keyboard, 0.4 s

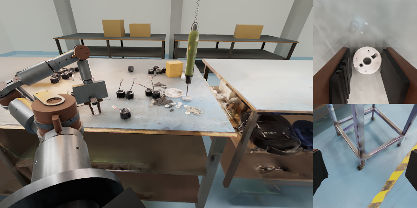R 761 777 -30, 58 64 50, 66 0 -75, 72. L -307 422 634, 10 98 -16, -85 0 -53, 26. Base. Head 49 31. Camera 437, 0 51 86, 100 0 0

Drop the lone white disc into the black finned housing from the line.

L> a2 r3 s1 x5
